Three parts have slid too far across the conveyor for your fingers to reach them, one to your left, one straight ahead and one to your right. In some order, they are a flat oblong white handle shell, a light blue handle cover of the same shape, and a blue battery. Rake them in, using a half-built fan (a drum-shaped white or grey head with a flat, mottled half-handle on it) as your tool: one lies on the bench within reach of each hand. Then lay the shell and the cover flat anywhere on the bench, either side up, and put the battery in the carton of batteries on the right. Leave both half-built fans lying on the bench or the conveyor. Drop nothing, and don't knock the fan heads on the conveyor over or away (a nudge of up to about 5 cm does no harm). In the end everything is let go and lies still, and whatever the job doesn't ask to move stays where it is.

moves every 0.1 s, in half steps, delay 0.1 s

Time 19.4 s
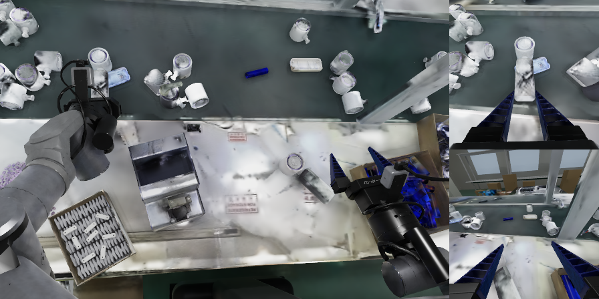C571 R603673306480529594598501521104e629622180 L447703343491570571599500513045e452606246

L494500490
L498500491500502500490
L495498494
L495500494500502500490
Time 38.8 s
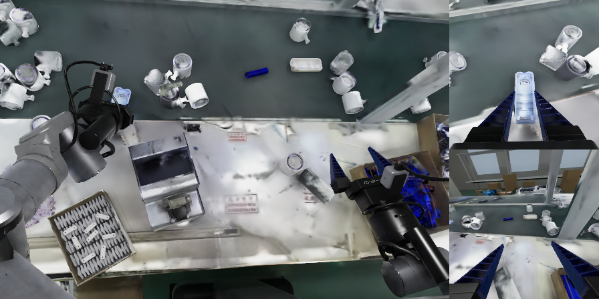C571 R603673306480529594598501521104e629622180 L459703339511572568599499484043e449601247

L490492477
L490492477
L489492478
L491492487
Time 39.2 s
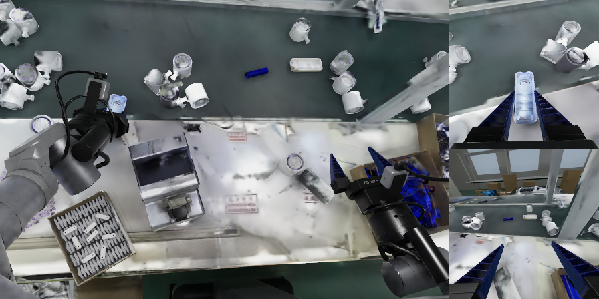C571 R603673306480529594598501521104e629622180 L457702333511572568599499485043e445601241

L492494485
L491494481
L489498475
L490496477
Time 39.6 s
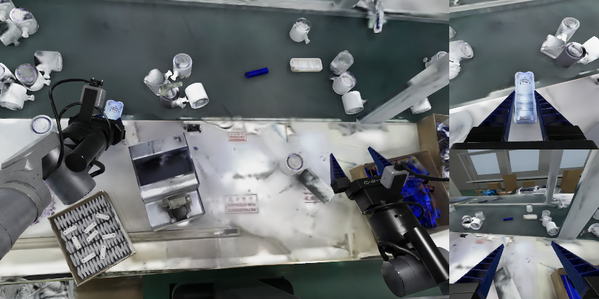C571 R603673306480529594598501521104e629622180 L456702329511572568599499484043e443601237

L490496477
L490496480
L491496481
L491494484
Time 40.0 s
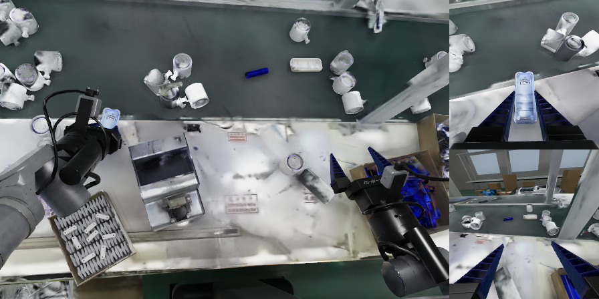C571 R603673306480529594598501521104e629622180 L454702323511572568599499485043e442601231

L493496493
L495498494
L496500493
L499502490
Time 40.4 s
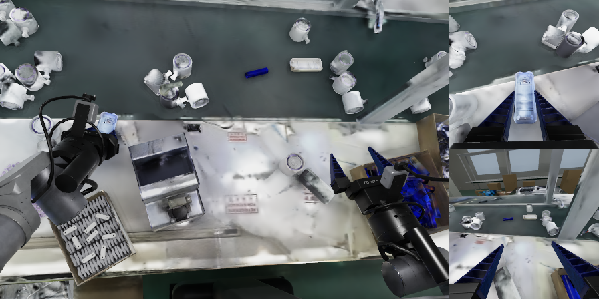C571 R603673306480529594598501521104e629622180 L453703320511572568599500485043e441601229

L501502492
L500500494
L499500496
L500500497
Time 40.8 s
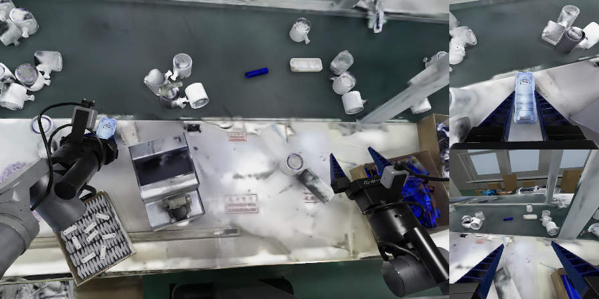C571 R603673306480529594598501521104e629622180 L453704318511572568599500485043e441602226

L500500497
L500498497
L501498499
L501500499
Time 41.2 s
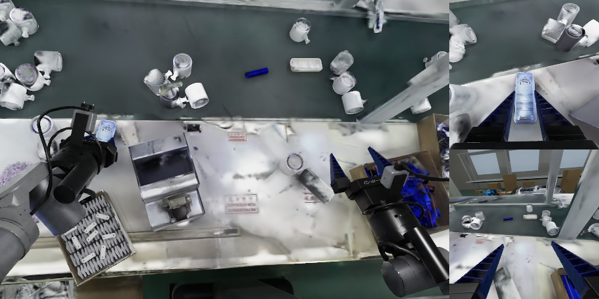C571 R603673306480529594598501521104e629622180 L453704316511572568599499485043e441603225

L499498499
L499498499
L500498500
L501500501
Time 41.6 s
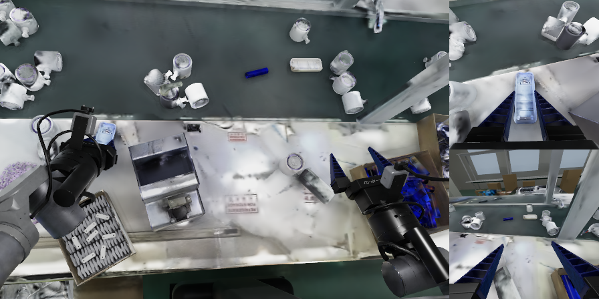C571 R603673306480529594598501521104e629622180 L452705315511572568599499485043e441603224

L501502501
L499502501
L496502501
L497502500
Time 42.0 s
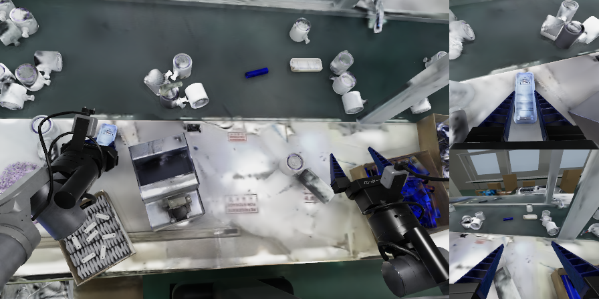C571 R603673306480529594598501521104e629622180 L453706315511572569599499484043e441604224

L497502500500500503517
L497502500499500501517
L500500500500500500514
L498496507
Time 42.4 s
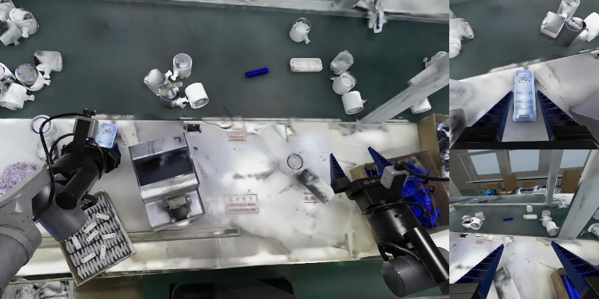C571 R603673306480529594598501521104e629622180 L453707314511572568599500484058e441604224

L497496505
hold
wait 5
L500486500
L500476500
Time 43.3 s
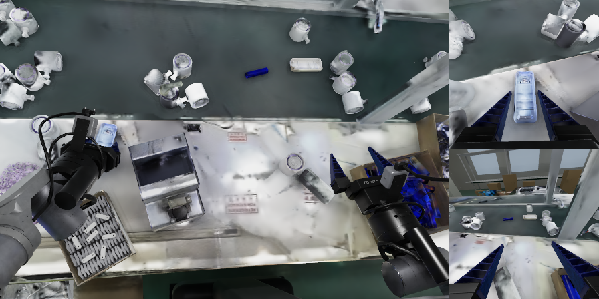C571 R603673306480529594598501521104e629622180 L453705315511572569599500484058e440602223

L497450497
L498430491
L494414484500500500540
L492410473499500499540
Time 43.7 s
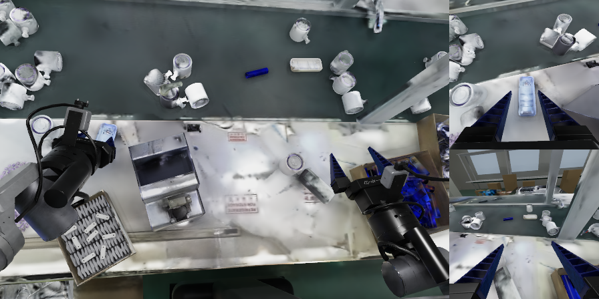C571 R603673306480529594598501521104e629622180 L451691314511572569599500484073e436592220

L486410469499500499530
L488414468500502500511
L493440474
L497464481
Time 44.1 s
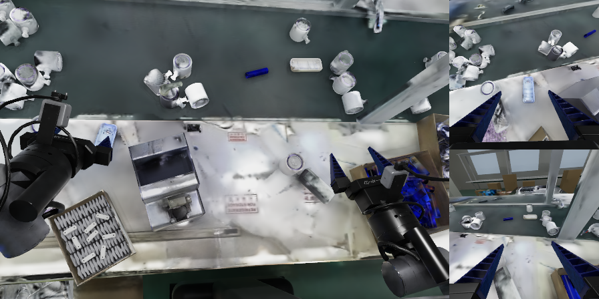C571 R603673306480529594598501521104e629622180 L448675309511572569599500484103e432577216

L499486490
L499496496
hold
hold
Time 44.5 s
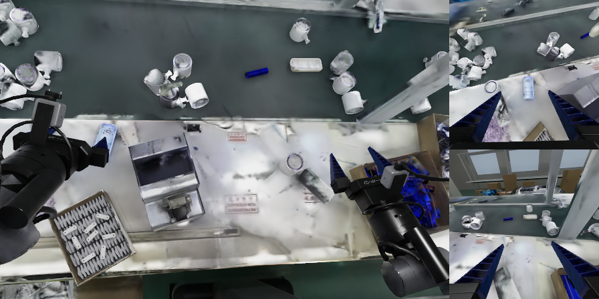C571 R603673306480529594598501521104e629622180 L448672307511572569599500484103e431573214

hold
hold
R498504494499496499472
R498508489495490497472
R494516478489482494485
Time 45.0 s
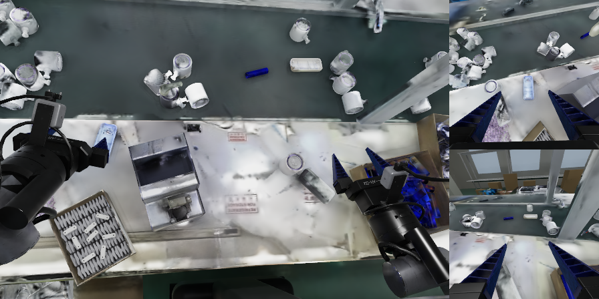C571 R604674304477531592597501524077e634620181 L448672307511572569599500484103e431573214

R489522470486474491500
R487524464484470490500
R488526462482468489500
R488526462482468489500
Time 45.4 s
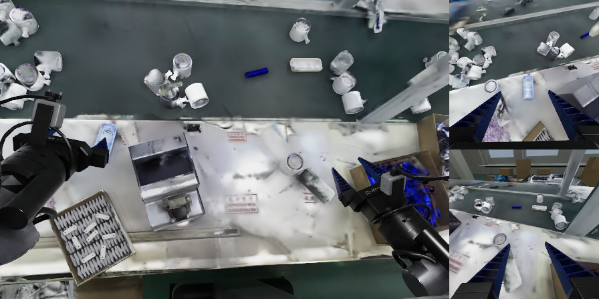C571 R602680297462544581590498544076e651614187 L448672307511572569599500484103e431573214

R488526462482468489500
R488524465484470488500
R491522468486474491500
R492516475489482494500
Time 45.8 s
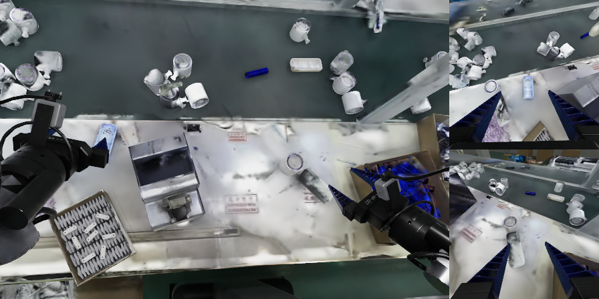C571 R600685290450556566579497562076e665605198 L448672307511572569599500484103e431573214

R494514481492484494500
R493512483492486497500
R495510486493488495500
R497508487495490497500
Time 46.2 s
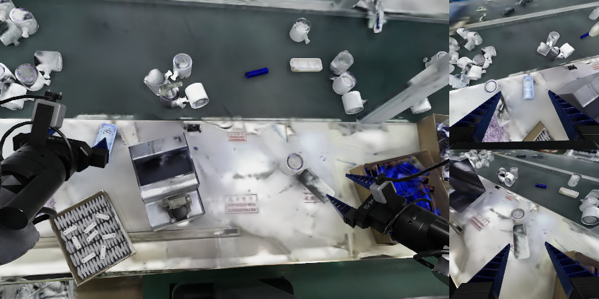C571 R599687287446561558573498569076e670601206 L448672307511572569599500484103e431573214

R498508489495490497500
R498508489495490497500
R498510489495490497500
R498508491497492497500
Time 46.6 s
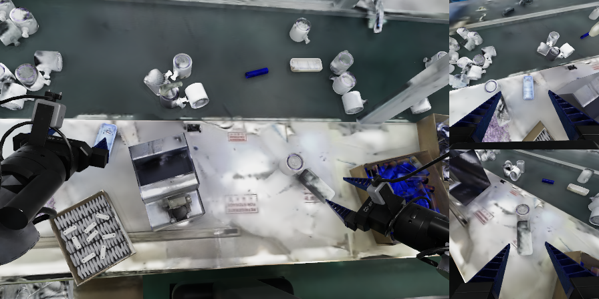C571 R598689284443565551567500574076e673598212 L448672307511572569599500484103e431573214

R500502497
hold
hold
hold
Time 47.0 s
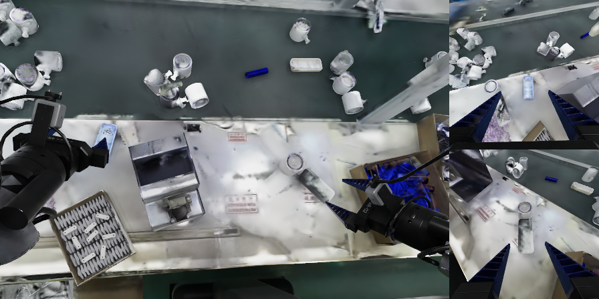C571 R598689283443566550566500575076e673597214 L448672307511572569599500484103e431573214

hold
R499506499
R499512499
R497524500499502501500
R497530500
R499524499500502500500
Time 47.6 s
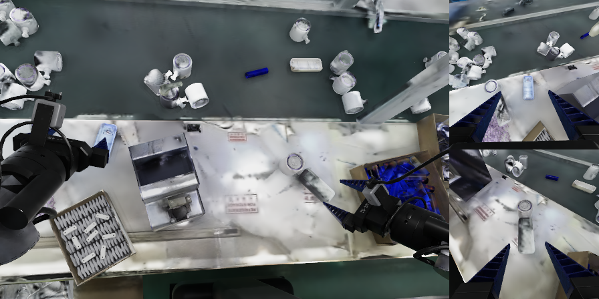C571 R598694283443565550566501575076e672599214 L448672307511572569599500484103e431573214

R500520500
R500520500
R500518500499502499500
R497516500
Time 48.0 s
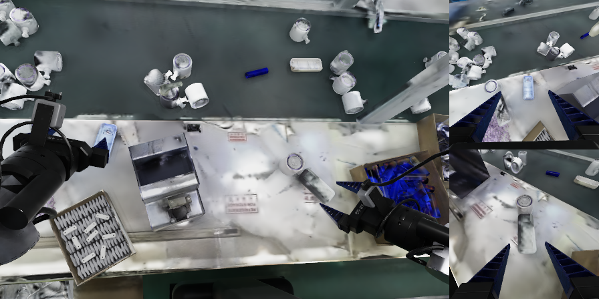C571 R598697283444566550567501574076e670602214 L448672307511572569599500484103e431573214

R500514500
R500514500
R497514500
R497508500500502500460
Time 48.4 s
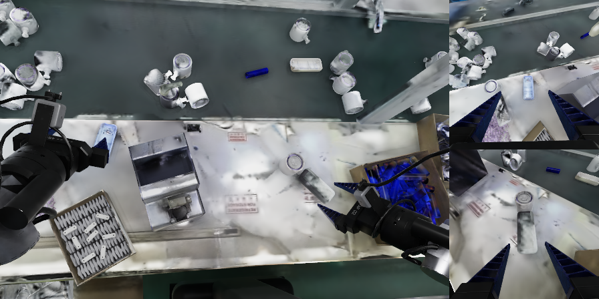C571 R597700283444566550567501574076e669604213 L448672307511572569599500484103e431573214

R500504500501502499460
R503502500501500499460
R500500500500500500460
R500500500500500500460
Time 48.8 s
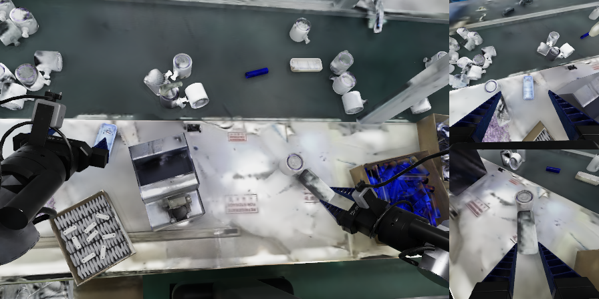C571 R597701283445566551568500574045e668605212 L448672307511572569599500484103e431573214

R500500500500500500460
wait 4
R501488507500502500490
R502476514500504500490
R496458535500510500490
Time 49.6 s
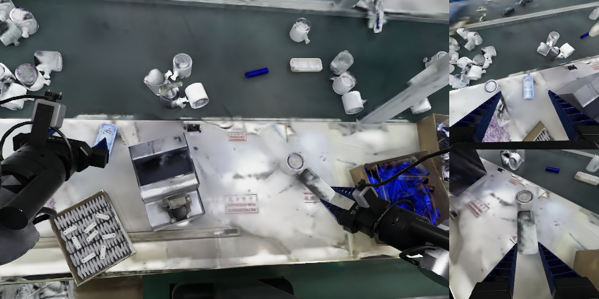C571 R598698284446566552569500573045e668605213 L448672307511572569599500484103e431573214

R493450552500514500490
R480462565501514501490
R475484568500512500490
R472490568500510500490
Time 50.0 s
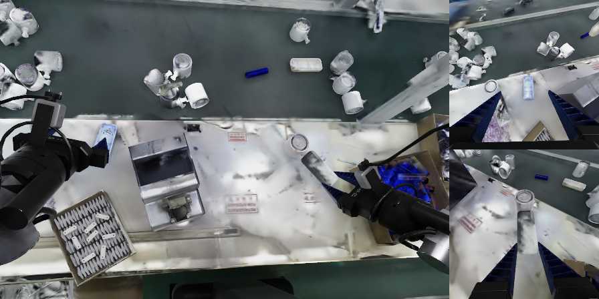C571 R595692296451567556576500566045e666609215 L448672307511572569599500484103e431573214

R474496571500510500490
R474500571500512500490
R474500571500512500490
R483498547500508500490
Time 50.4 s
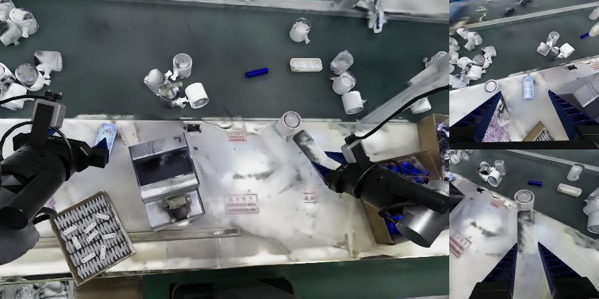C571 R589693309456568559581501559045e659617222 L448672307511572569599500484103e431573214

R484498549501508499490
R479504561501510499490
R473498572501512501490
R486500547500508500490
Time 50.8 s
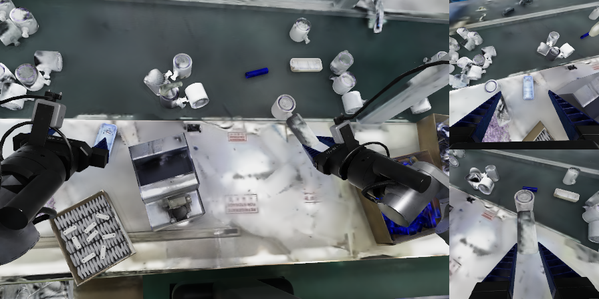C571 R585693321460568562585501553045e651623229 L448672307511572569599500484103e431573214

R484500549500508500490
R481502560499510499490
R472496570501512499490
R484500549501508499490
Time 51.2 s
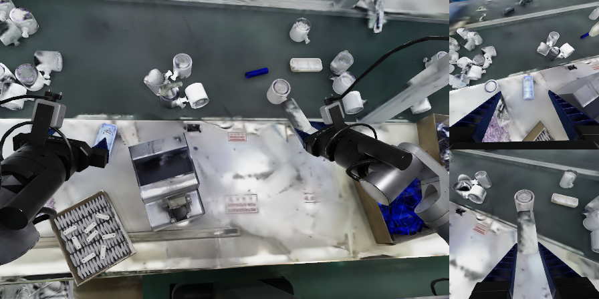C571 R580693332465568564588500547045e643626237 L448672307511572569599500484103e431573214

R484502546500508500490
R481502560499510499490
R472498570500510500490
R484498549500508500490
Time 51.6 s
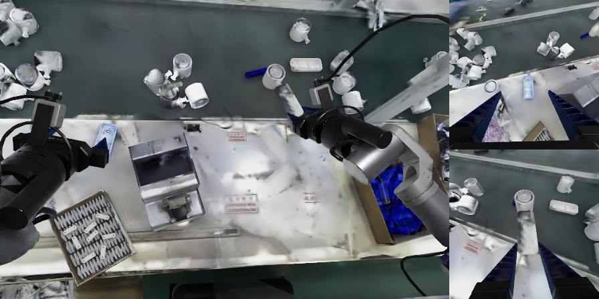C571 R576694343469569566591500542045e633628245 L448672307511572569599500484103e431573214

R488500540499508499490
R486502544499508499490
R483498544500506500490
R489500536501506499490
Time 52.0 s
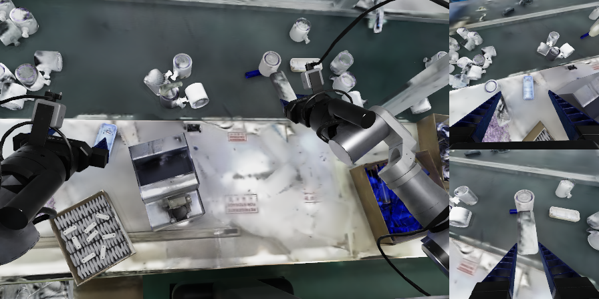C571 R573694351473570566593500537045e626627252 L448672307511572569599500484103e431573214

R491500529501506499490
R492498521
R496498520501502501490
R495498518501504501490
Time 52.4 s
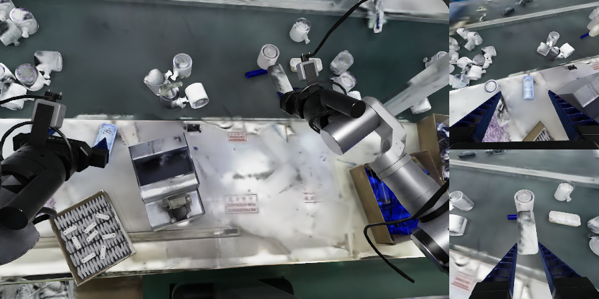C571 R572695355475570567594500535045e621626255 L448672307511572569599500484103e431573214

R493498517e494486521
R492498515e497484524
R496498517500500497490
R496500511
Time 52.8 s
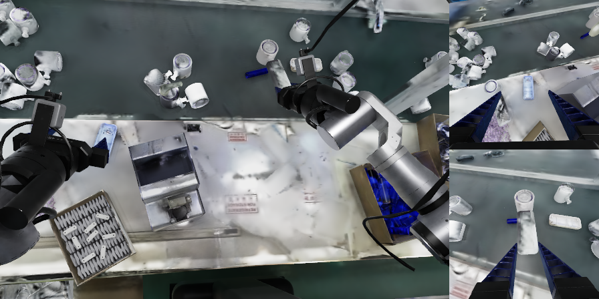C571 R571695359477570568594499533045e620624259 L448672307511572569599500484103e431573214

R494498505
R499500501
hold
hold
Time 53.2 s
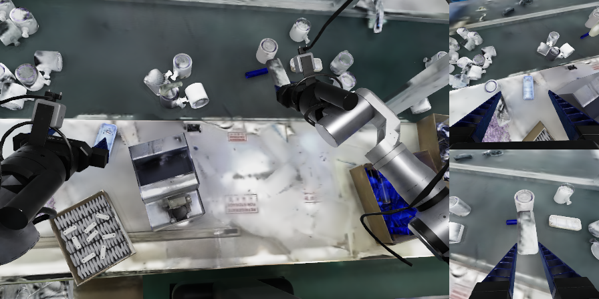C571 R570694359477570568594499533045e618623260 L448672307511572569599500484103e431573214

hold
R493500501
R486502499
R473504500
R463506501
R465516499
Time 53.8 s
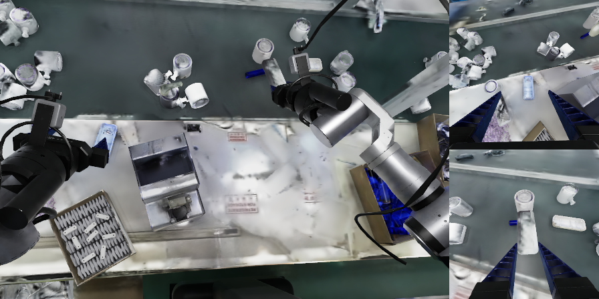C571 R565695359477570568594500533045e615623261 L448672307511572569599500484103e431573214

R473526500
R490534498e484488515
R499536499e489488515
R509524492
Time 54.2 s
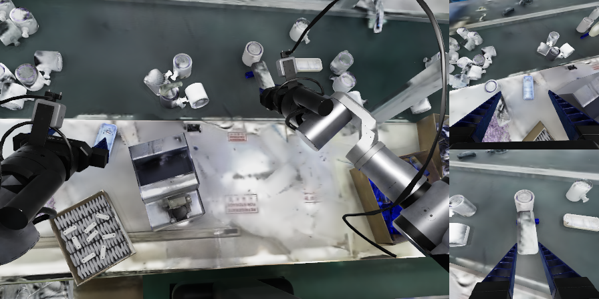C571 R561700359476569568595501533045e611623262 L448672307511572569599500484103e431573214

R508512482
R512504471
R521504463500498500490
R522502459500494500490e557512474
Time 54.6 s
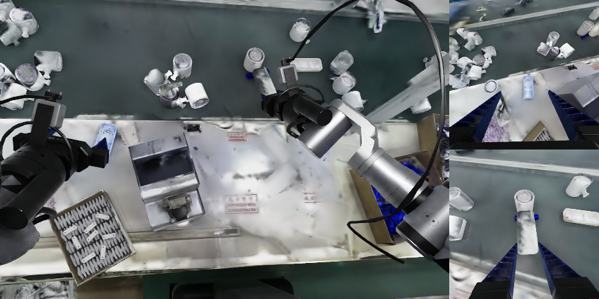C571 R563703354476569568594500533045e615624259 L448672307511572569599500484103e431573214

R523500456500492500490e560508477
R523500453500490500490
R521502452500492500490
R524502455499492499490
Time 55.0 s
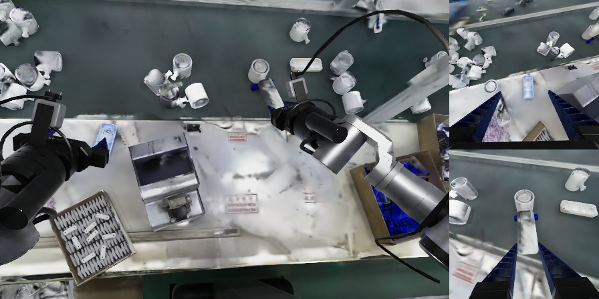C571 R568703345472569567592500539045e626626253 L448672307511572569599500484103e431573214

R521500460499494499490
R516500473500496500490
R511500477
R511500479500496500490
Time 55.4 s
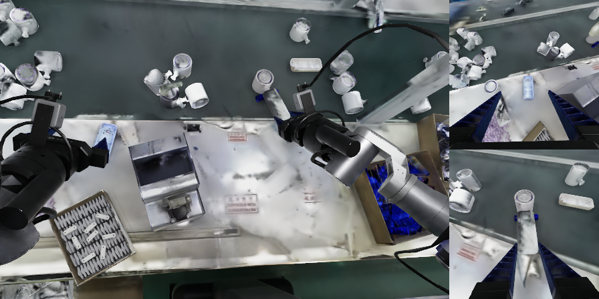C571 R572703339470570565591500542045e633626249 L448672307511572569599500484103e431573214

R511500482
R508500485501496499490
R507500486
R506502492
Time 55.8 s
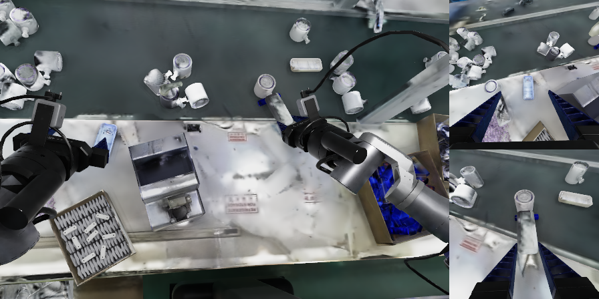C571 R573703335469569565590500544045e636626247 L448672307511572569599500484103e431573214

R506500492
R508500488500498500490
R508500491
R503500495
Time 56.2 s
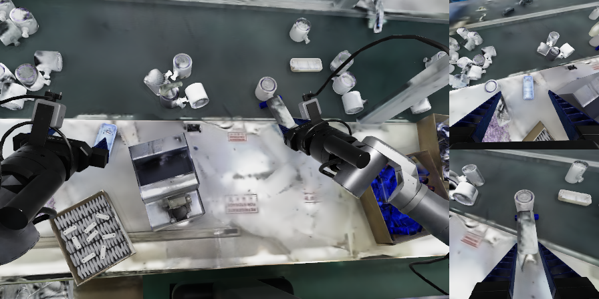C571 R575703334468569565590500545045e637626245 L448672307511572569599500484103e431573214

hold
hold
hold
hold
R503490500
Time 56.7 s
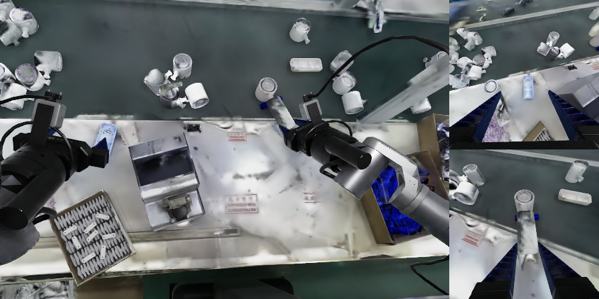C571 R574703333468569564589500545045e638626245 L448672307511572569599500484103e431573214

R501478501500504500490
R503464516500510500490
R508452530500516500490
R517462552501518501490
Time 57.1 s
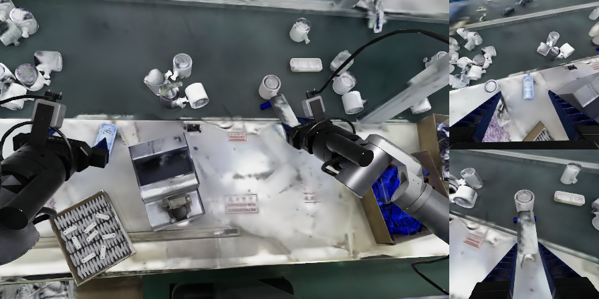C571 R576697336473570566592499538045e637626246 L448672307511572569599500484103e431573214

R524480564501516501490
R529494557500514500490
R529496557500514500490
R529498563501514501490
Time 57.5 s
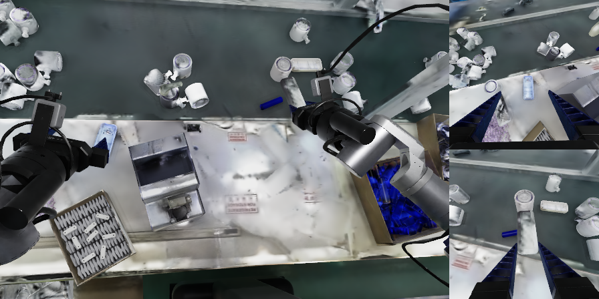C571 R581695347480570568596500529045e634624252 L448672307511572569599500484103e431573214

R531498566501516501490
R519500537500510500490
R514498531500506500490
R516500536500508500490
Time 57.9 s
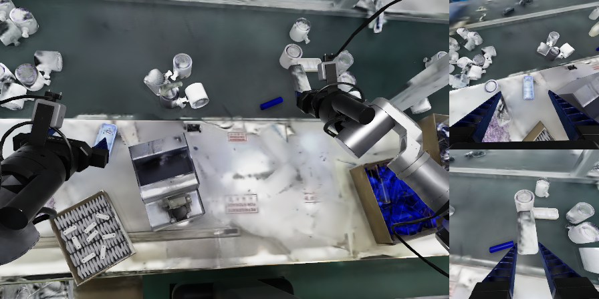C571 R586695356485570570598500522045e631623257 L448672307511572569599500484103e431573214

R519496539500510500490
R514498531501508501490
R511498525
R509500519500504500490
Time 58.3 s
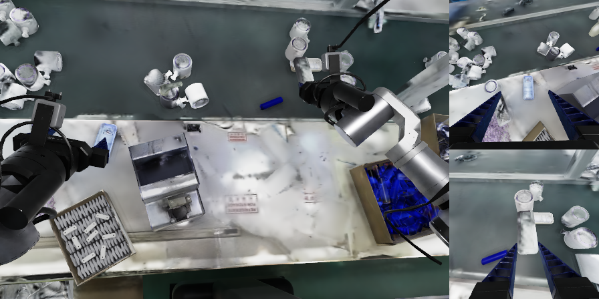C571 R589695363488569571599500517045e627621261 L448672307511572569599500484103e431573214

R506498516
R503498516500504500490
R506498516
R505498514501504501490
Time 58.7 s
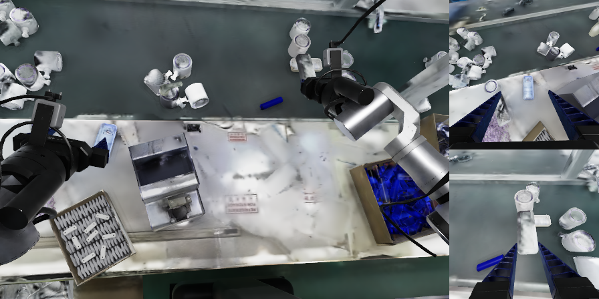C571 R590695366490570571599499514045e625620263 L448672307511572569599500484103e431573214

R506498513
R501498507
R498498504
hold
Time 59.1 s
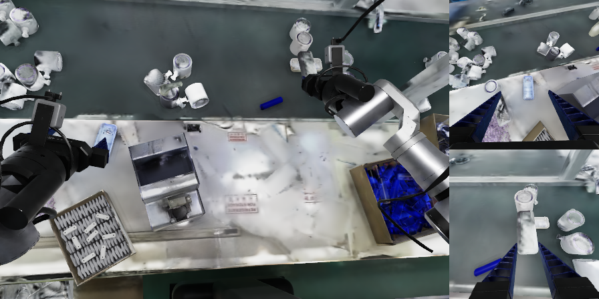C571 R591695367491569571599499513045e624619264 L448672307511572569599500484103e431573214

hold
R500498503
R497498503
R499498501
hold
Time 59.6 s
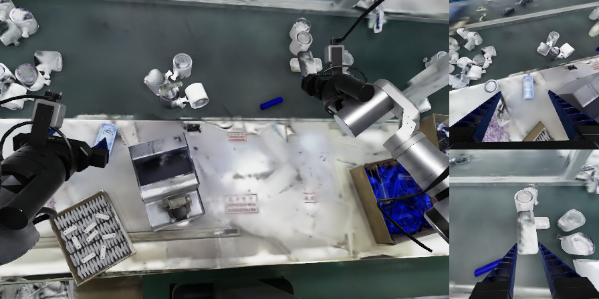C571 R591695367491569571599500513045e624619264 L448672307511572569599500484103e431573214

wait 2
R502504506
R504508510
R505524512
R505538512500502500490
